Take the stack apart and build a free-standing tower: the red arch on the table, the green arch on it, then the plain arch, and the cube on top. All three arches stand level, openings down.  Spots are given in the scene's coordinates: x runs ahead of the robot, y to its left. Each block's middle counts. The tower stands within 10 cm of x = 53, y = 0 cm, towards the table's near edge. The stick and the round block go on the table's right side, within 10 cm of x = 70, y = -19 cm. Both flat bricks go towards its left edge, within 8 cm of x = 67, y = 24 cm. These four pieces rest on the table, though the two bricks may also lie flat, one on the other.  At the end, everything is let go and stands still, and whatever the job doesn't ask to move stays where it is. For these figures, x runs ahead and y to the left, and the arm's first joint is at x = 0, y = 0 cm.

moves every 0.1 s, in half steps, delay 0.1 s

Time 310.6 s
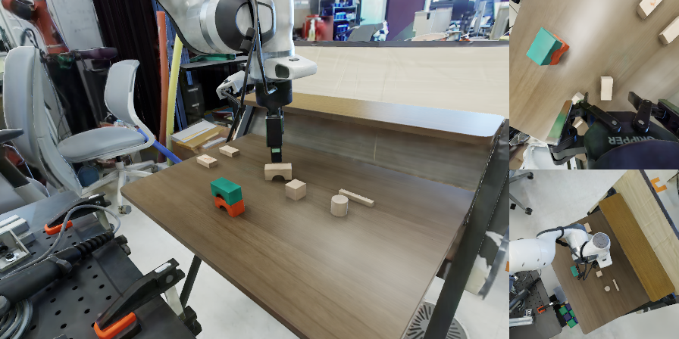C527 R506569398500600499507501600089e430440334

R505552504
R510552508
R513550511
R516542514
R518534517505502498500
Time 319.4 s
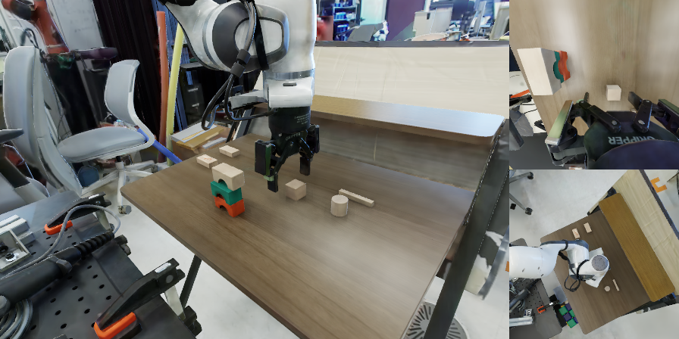C527 R511575375498600498575503566089e430438332

R523522512
R523520512504500495460
R523520512504500495460
R521520512503500497460
R521520512503500497460
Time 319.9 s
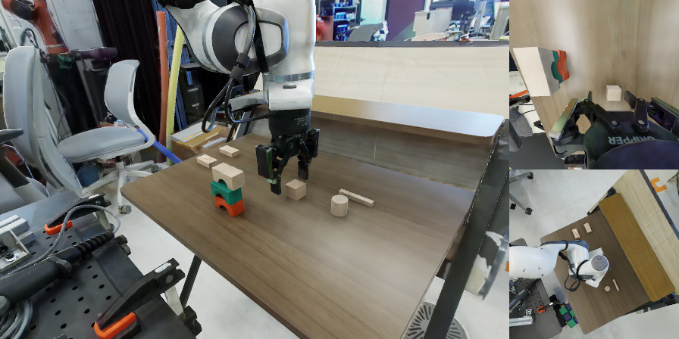C527 R511575376499600499575502566070e430438332

R520518509503500497460
R516514508503500499460
R509508503501500498460
R505502504500500500465
R499482502500500500470
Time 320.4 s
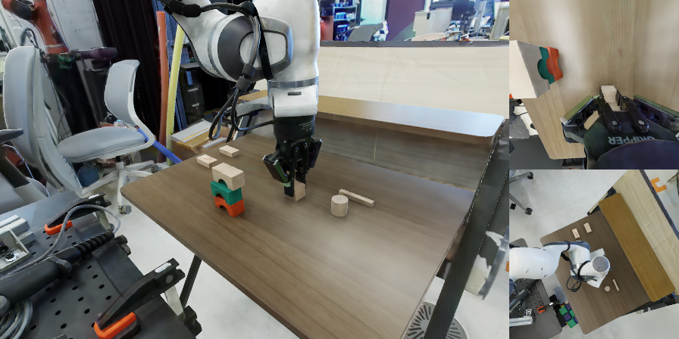C527 R514578377500600500575500566030e432441332

R497462501500500500470
R482432496500500500470
R466404488
R430376476497498503490
R393358461494496504490
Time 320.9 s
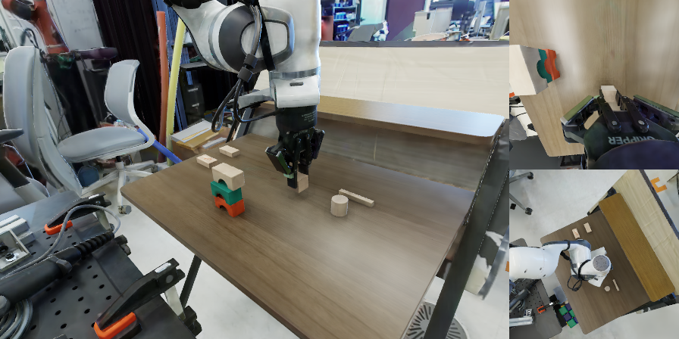C527 R515573379502600502575497566030e430438331

R353358447494496504490
R327364436494496506490
R313388427494498506490
R311408422494500504490
R343458429495500502490
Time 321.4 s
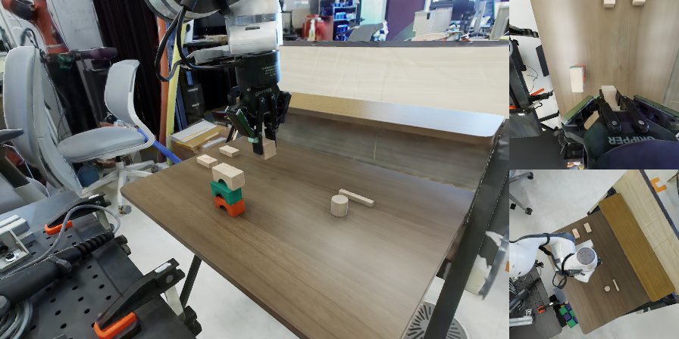C527 R497552377501600502573498569030e417419324

R377498439
R421526452
R458540462
R477536473
R486530485
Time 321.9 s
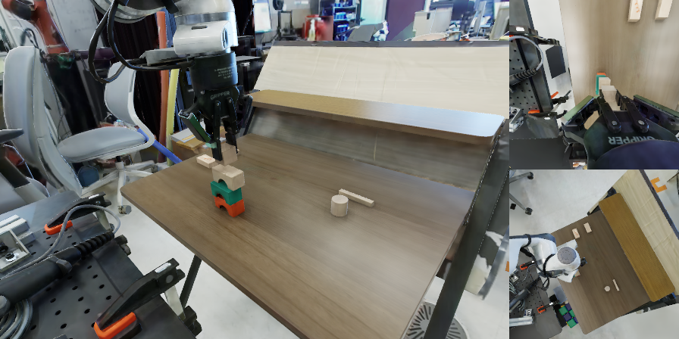C527 R481553370500600501572499569030e410411318

R487524489
R487520489
R486512491
R486512491
R487512489
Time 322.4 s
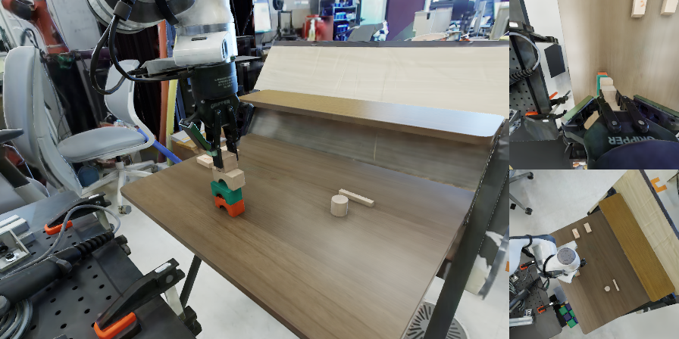C527 R481556370501600500572499569030e411412319

R487512489
R487512489
R486512491
R486512491
R486512491
R486508491499500502540
R486504491499500502540
R486502491499500502540
R489496490499500502540
R489472490500502500540
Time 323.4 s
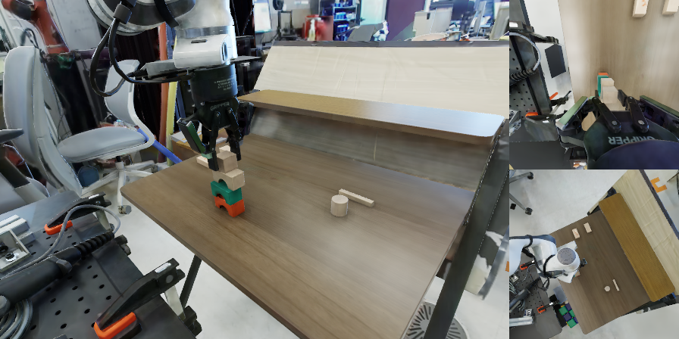C527 R481557370500600500572500569053e411412319

R489452490500502500531
R482414485500502500521
R474380478499502502512
R454362461
R436356446
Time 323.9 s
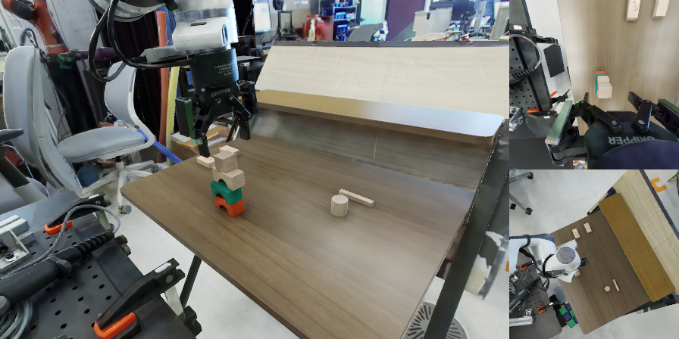C527 R482549370502600501572498569089e409409315

R428382439
R424412438
R435446448
R447472458494500504500
R460486467495500502500
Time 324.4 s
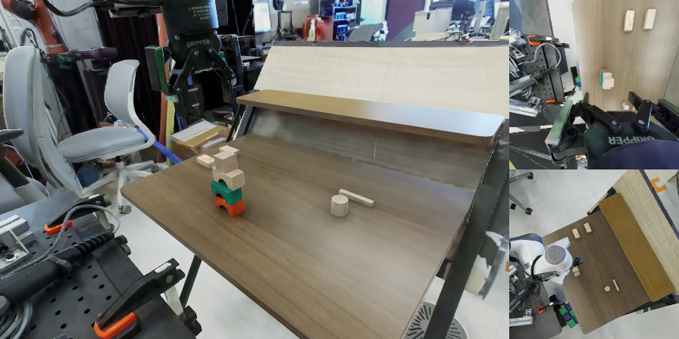C527 R477532366501600503572497569089e402401301

R467492472493500502500
R472492476495502502500
R476490477495502502500
R477490480
R484490486
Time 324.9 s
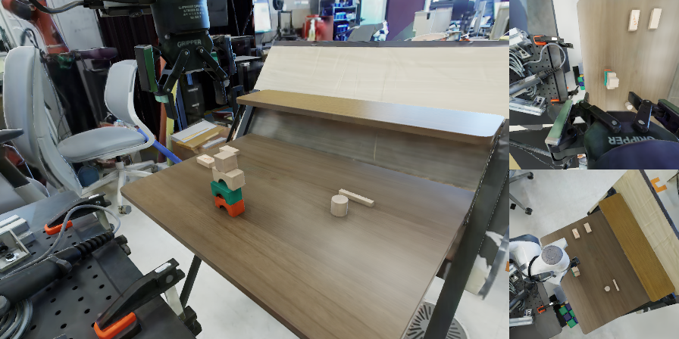C527 R474532363501600501572499569089e401400298

R490492492
R495496496
hold
R504502501
R503504503
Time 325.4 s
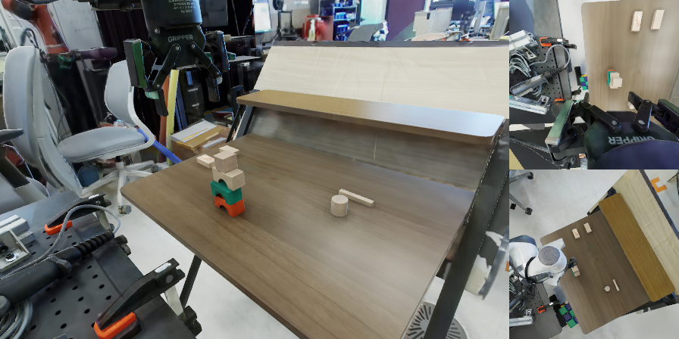C527 R472530362500600500573500569089e399399295

R505504504
R505504504
R505504504
R505504504
R505504504
R505504504
R505504504
R505502504
R505500504
R503500503
hold
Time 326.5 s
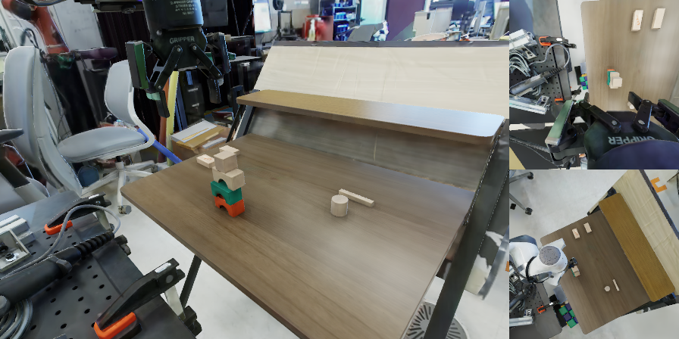C527 R472531362500600500573500569089e400399296

hold
hold
hold
hold
hold
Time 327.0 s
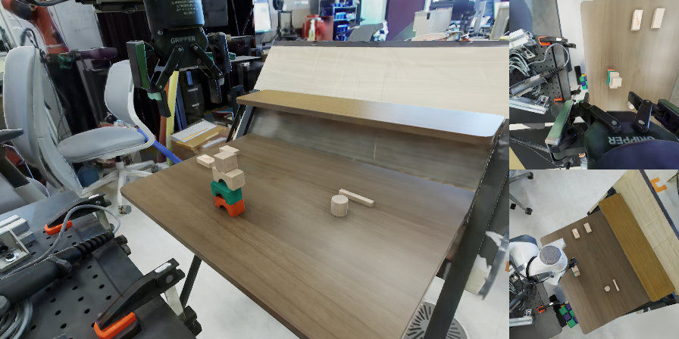C527 R472531362500600500573500569089e400399296

hold
hold
hold
hold
hold
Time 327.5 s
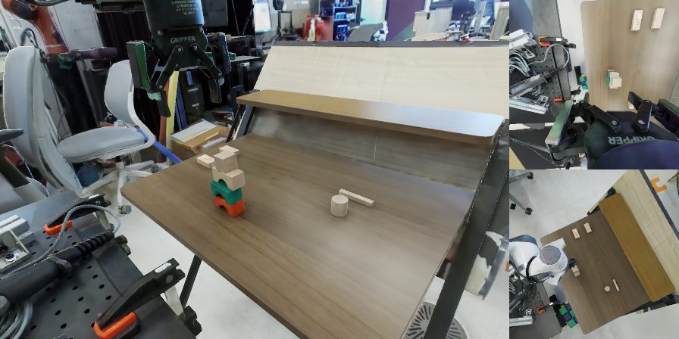C527 R472531362500600500573500569089e400399296

hold
hold
hold
hold
hold
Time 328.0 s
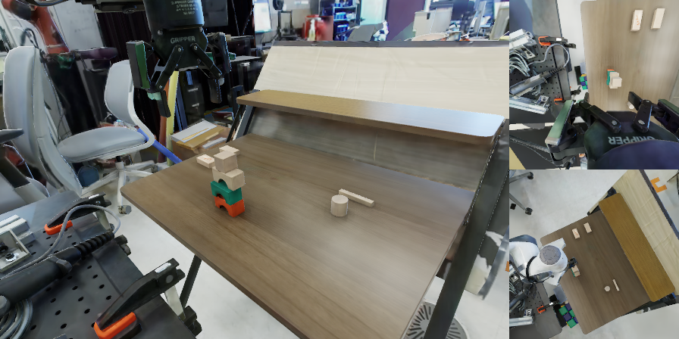C527 R472531362500600500573500569089e400399296

done
